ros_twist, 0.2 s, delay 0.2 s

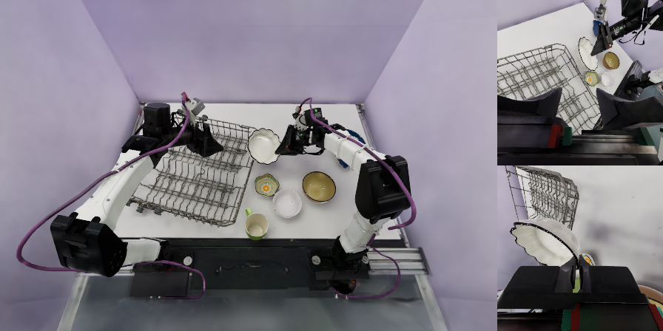R 386 -110 132, 37 60 -71, 6 -78 -62, 7. L 334 126 260, 48 -78 -41, -70 -62 36, 80. Camera -111 12 857, 51 0 -86, 0 -100 0

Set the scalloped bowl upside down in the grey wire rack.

right_twist: {linear: {x: 0.011, y: 0.094, z: 0.058}, angular: {x: 0.33, y: -0.40, z: 0.07}}
right_gripper: {position: 0.000}
left_twist: {linear: {x: 0.000, y: 0.000, z: 0.000}, angular: {x: 0.00, y: 0.00, z: 0.00}}
left_gripper: {position: 0.080}
